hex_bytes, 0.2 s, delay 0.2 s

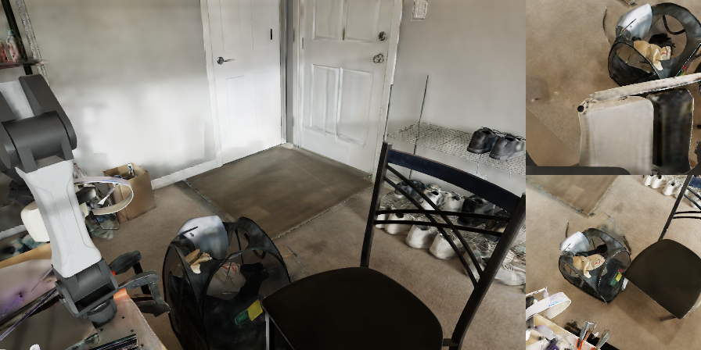R -522 416 695, 17 85 49, 97 -6 -24, 60. Camera 564, -2 44 90, 100 4 0

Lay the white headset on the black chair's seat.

80080080080E8017FCBAD
